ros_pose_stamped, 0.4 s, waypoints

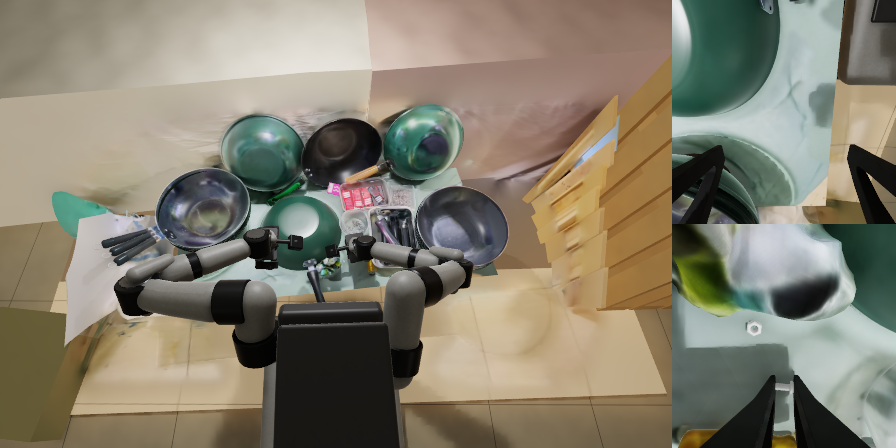R 381 -94 14, 11 5 -99, 98 17 12, 12. L 312 187 193, 3 2 -100, -100 -2 -3, 89. Camera -157 -1 1313, 46 -2 -89, -2 -100 1
right_pose: {position: {x: 0.3808, y: -0.0943, z: 0.0141}, orientation: {x: 0.642, y: 0.764, z: 0.055, w: 0.026}}
right_gripper: {position: 0.0123}
left_pose: {position: {x: 0.3119, y: 0.1867, z: 0.1933}, orientation: {x: -0.713, y: 0.701, z: -0.005, w: 0.016}}
left_gripper: {position: 0.0894}

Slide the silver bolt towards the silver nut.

right_pose: {position: {x: 0.3786, y: -0.0948, z: 0.0140}, orientation: {x: 0.643, y: 0.764, z: 0.050, w: 0.021}}
right_gripper: {position: 0.0092}
left_gripper: {position: 0.0893}
